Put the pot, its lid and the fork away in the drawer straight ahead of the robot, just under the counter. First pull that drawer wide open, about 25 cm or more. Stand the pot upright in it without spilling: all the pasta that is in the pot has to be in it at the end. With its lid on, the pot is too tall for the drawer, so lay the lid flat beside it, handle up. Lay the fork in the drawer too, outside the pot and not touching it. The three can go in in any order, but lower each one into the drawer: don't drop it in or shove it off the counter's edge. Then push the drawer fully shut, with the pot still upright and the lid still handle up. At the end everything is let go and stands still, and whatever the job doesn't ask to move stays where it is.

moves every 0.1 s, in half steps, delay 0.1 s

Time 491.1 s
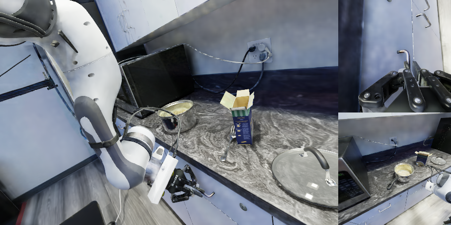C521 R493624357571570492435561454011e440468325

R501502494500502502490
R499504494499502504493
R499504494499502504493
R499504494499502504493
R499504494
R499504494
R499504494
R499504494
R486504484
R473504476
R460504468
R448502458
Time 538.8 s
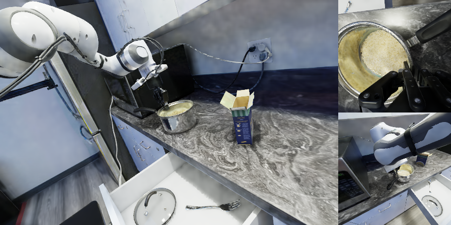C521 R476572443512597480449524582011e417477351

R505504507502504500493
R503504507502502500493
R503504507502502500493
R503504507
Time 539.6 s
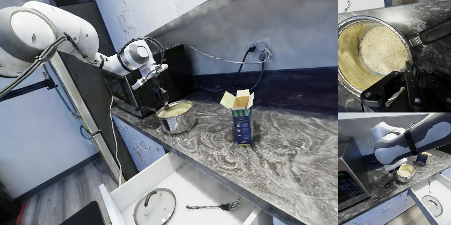C521 R476572443512597480449523583007e417477351

R495464503
R484446496
R476432486
R471430478
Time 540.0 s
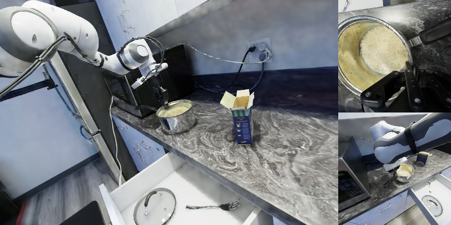C521 R476570445512598482449522584007e417476351

R470434471
R473448466
R477460464492500499494
R481468465492500499494
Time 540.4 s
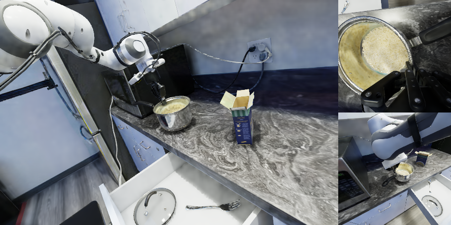C521 R474565446512598484449520584006e416474349

R485470465492500499494
R487470468492500499494
R488470470492500499494
R490470472494500499494
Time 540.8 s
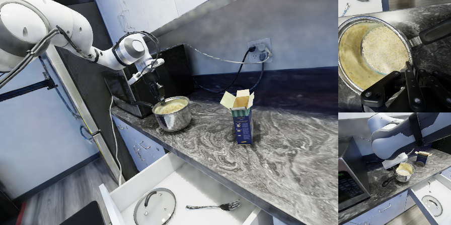C521 R473564444511598483450521584006e416472349

R495478479
R500488486
R503498492
R504506499
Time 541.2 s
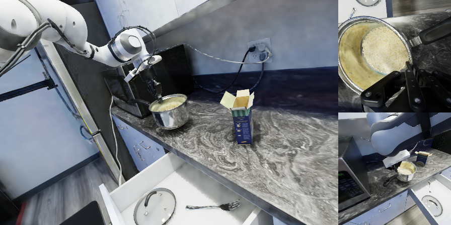C521 R471560441511598481450522584006e414469347

R504508503
R503506507
R503504508
R503502508
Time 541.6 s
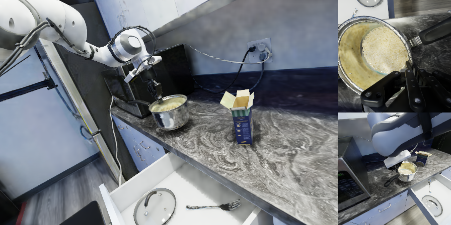C521 R472561440511597480450523583006e414469347

R505502509
R505502509
R505502509
R505502509
R505502509
R505502509
R503502507
R503500505
hold
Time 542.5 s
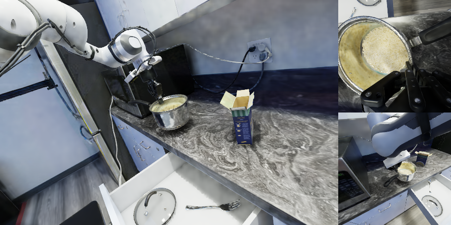C521 R472561441512597480450523583006e414470347

hold
hold
hold
hold
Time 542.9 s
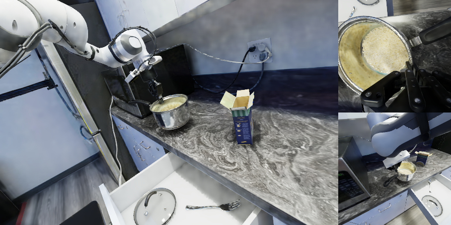C521 R472561441512597481450523583006e414469347

hold
R495500451498502500494
R492498404498504500494
R488498361498506500494
R479492327498508500494
R469486310498510502494
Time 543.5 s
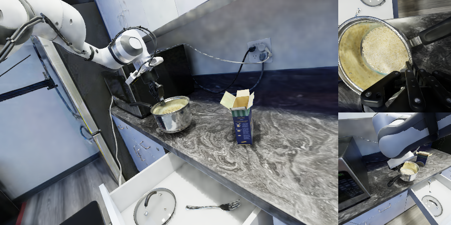C521 R474562433513597479452524584006e414465343

R462484302498510502494
R456486302500508502494
R456490306500508500494
R455492308502508500494
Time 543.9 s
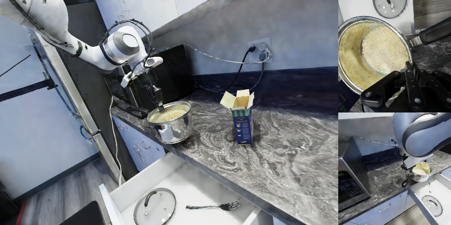C521 R474561410512596476456527586006e410452329

R455494310502508500494
R457494312502508500494
R456494314502508500494
R458496316502506498494
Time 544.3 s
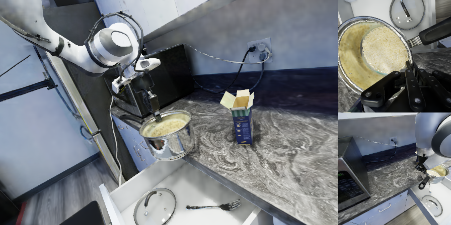C521 R472560385511596473460529587006e405444312

R458498318502506498494
R457512322504506499494
R456526328504508499494
R459556351504506499494
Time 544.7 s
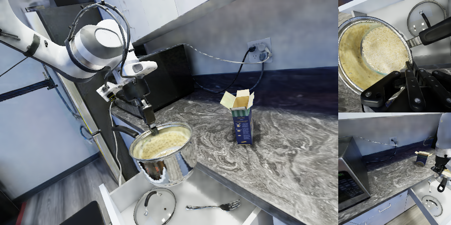C521 R471560361510595471464531588006e400439297

R460580373
R463606406
R466622428
R471628451
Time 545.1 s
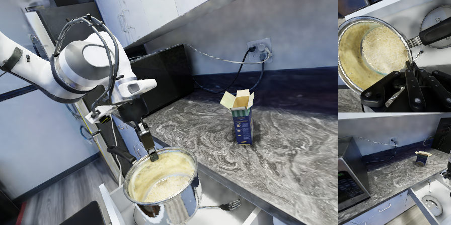C521 R468571344510595471466530589006e398438290

R477632464
R483632477
R486632484
R488624488
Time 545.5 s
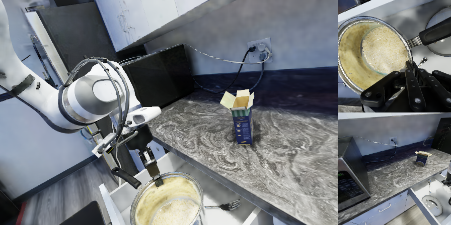C521 R467589339511596473465529589006e405440298

R487618490
R491602493
R497588495
R499568496
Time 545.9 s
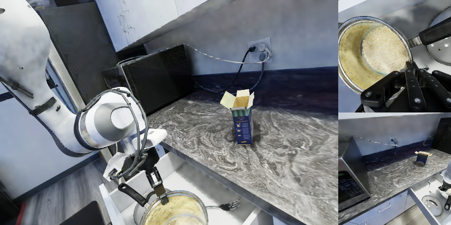C521 R465605339510596472465529589006e414445311

R499554496
R497540495
R493530495
R491524495
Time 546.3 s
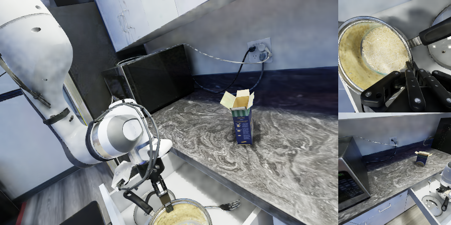C521 R466613339510595472465530589006e419450319

R491520495
R489514494
R489508494
R489504494
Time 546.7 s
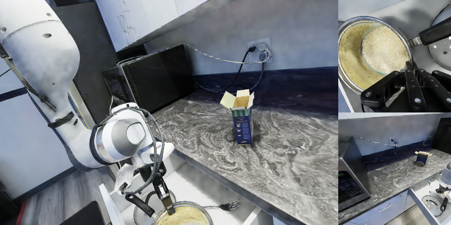C521 R467616339510595472465530589006e421452321

R487502494
R485502494
R485502494
R485502494
R485502494
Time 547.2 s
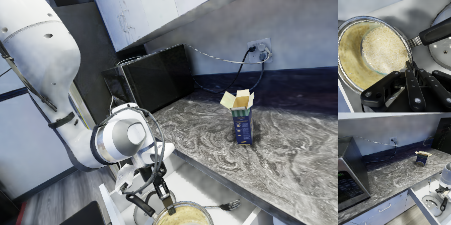C521 R467616339511595472465530589006e421452321

R494500497502500500538
R502498498500500500538
R502498498500500500535
R500498500500500500525
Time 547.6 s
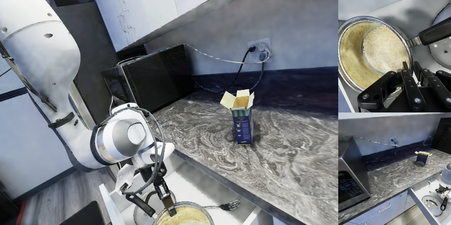C521 R467616339511595472465530589023e421452321

R500498502500500500516
R498498502500498500506
R495470509
R491440517
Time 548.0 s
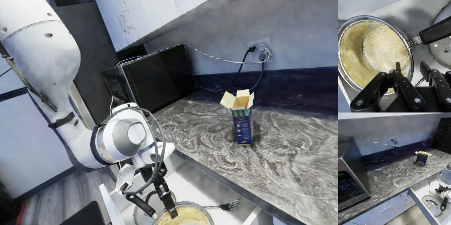C521 R468615339511595472465530589044e420452321

R489402517492494503500
R484370512483490506500
R454372481474484510460
R426388451470478514460
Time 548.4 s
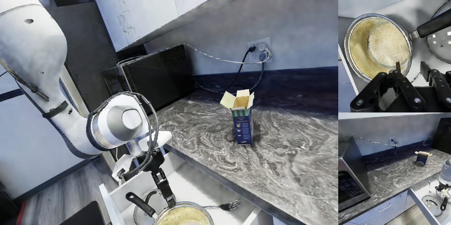C521 R468605341513594468464535587042e415447315

R395424418467476515460
R372456394469478518470
R361476383469478518480
R364484379467476515490
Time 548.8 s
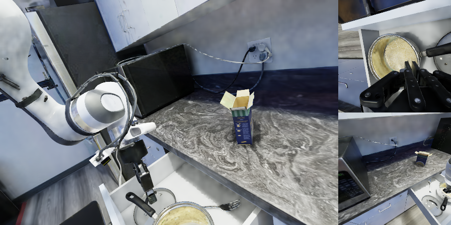C521 R457595332512588455455546577005e406442305

R368486380467474515500
R372488380468474513500
R395512402474480510500
R420538422481484507500
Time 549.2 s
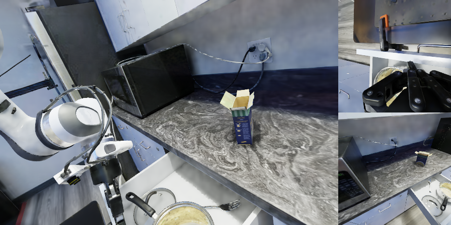C521 R439595316512581442444554563000e401440300

R455560451487490504500
R479578475493496503500
R499568496498498498500
R513552506503500494500
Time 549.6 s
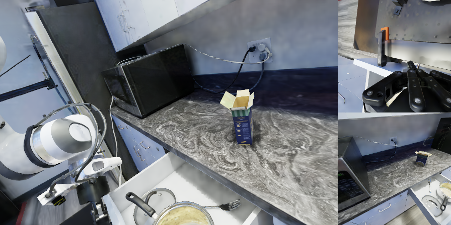C521 R432601309515578439440556557000e403441304

R526534514505502491500
R532520519507502491500
R534512519510502489500
R539510524512502488500
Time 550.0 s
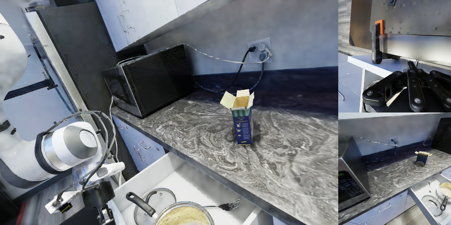C521 R435606311519578441442558558000e407443312

R550512534514502484500
R557514541517502482500
R570514549520502477500
R581514556522504473500
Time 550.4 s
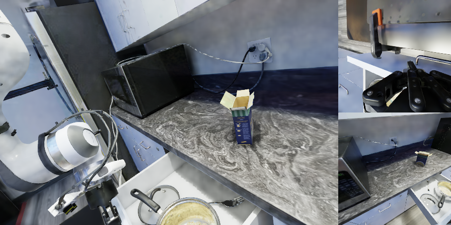C521 R440607314526580446447558561000e407444312

R590514564524504471500
R595514566527502470500
R597514569527502468500
R597514569527502468500
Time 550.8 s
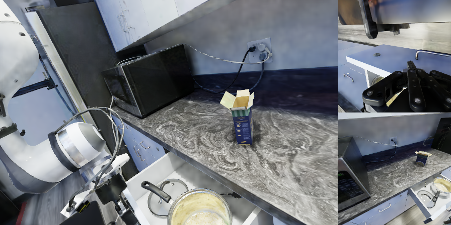C521 R450608321539581456456558568000e410445314

R597514569527502468500
R599514571527500468500
R599514571527500468500
R599516571527500468500
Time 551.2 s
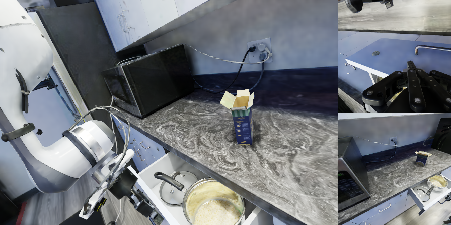C521 R462609329552579467465554577000e412448319

R599514571523500469500
R599514571521500469500
R600512573521500469500
R602512574521498467500
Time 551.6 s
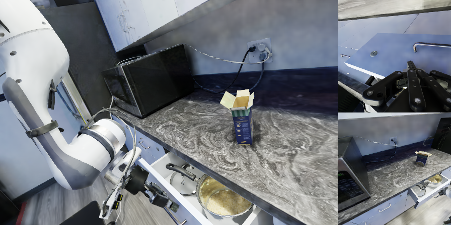C521 R474610337563574477473548584000e415452324

R599510573519498468500
R595510572516498470500
R587508567511498479500
R582508562506498487500
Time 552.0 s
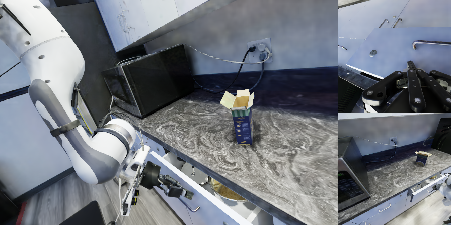C521 R486611345573567484480543588000e418456330

R573506557503498492500
R567506550
R556504543
R549502537
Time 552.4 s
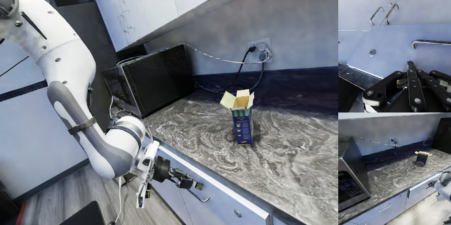C521 R495611352576564486482541589000e421460334

R542500532
R538498530
R538498530495498503500
R540496532495498503500
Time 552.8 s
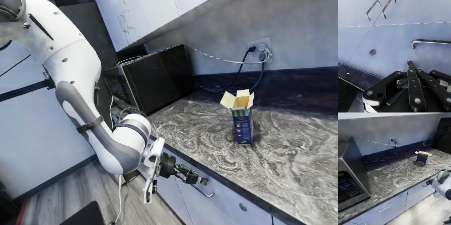C521 R499611355576563487482540590000e422461335

R545492535
R554490542
R562488547
R569486553
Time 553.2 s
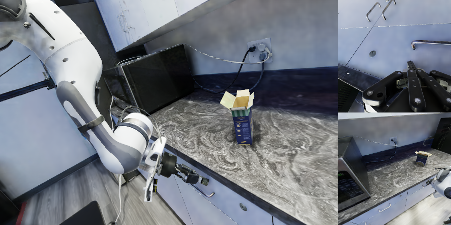C521 R499611355575565485482541590000e423462334

R569484553496496497500
R569484553497494495500
R569482555499494494500
R569482555499494494500
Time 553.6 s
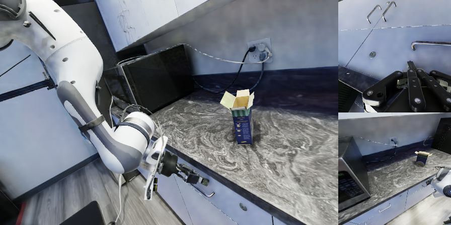C521 R499612355573566484482541590000e423461334

R569482555499494494500
R569482555499494494500
R569482555499494492500
R569482555499494492500
R527486522499496494500
R487492490500498498500
R454464467500498498540
R423436444500500498540
R408410436500502500540
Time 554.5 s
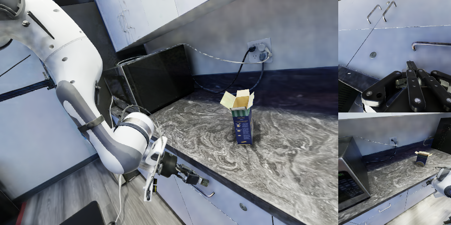C521 R498611353573566485482541590008e422460332

R404390438500500500540
R419396448500500500540
R432410452496500499540
R453438461494500501540
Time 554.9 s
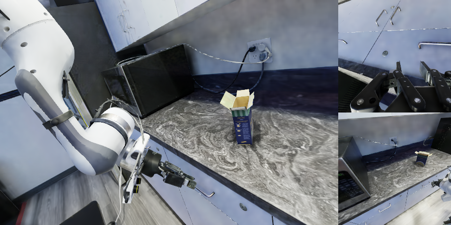C521 R488600348574566486482538591046e415450322

R468462469492500501536
R479478477492500501527
R485488480492500501517
R486492482492500501508
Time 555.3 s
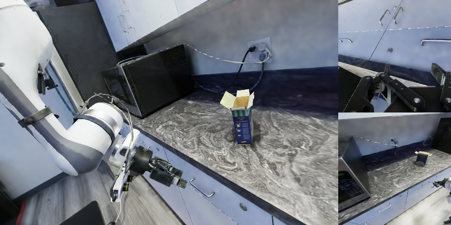C521 R485595345574566487482538591084e411446315

R488492484492500501500
R490492488492500501500
R491492493
R494494497
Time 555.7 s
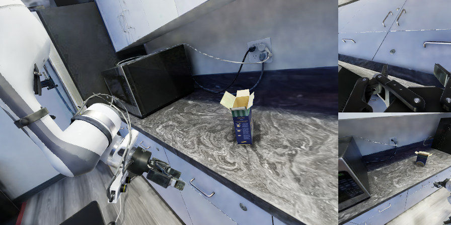C521 R484594343573566484483540590088e411445314

hold
hold
hold
hold
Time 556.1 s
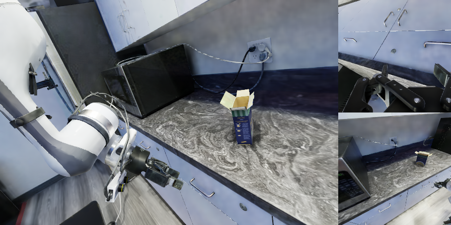C521 R483593343574566484482541589088e410445313

hold
hold
hold
hold
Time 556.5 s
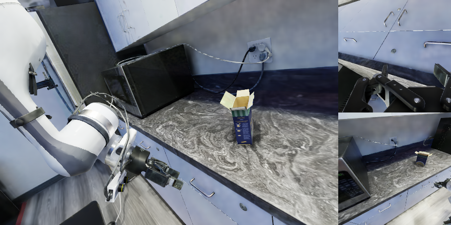C521 R483593343574566484482541589088e410445313

hold
hold
hold
hold
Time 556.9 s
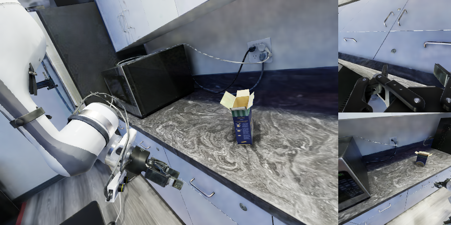C521 R483593343574566484482541589088e410445313

hold
hold
hold
hold
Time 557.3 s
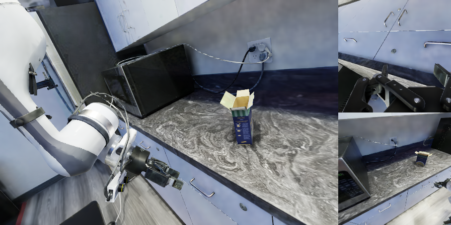C521 R483593343574566484482541589088e410445313

done
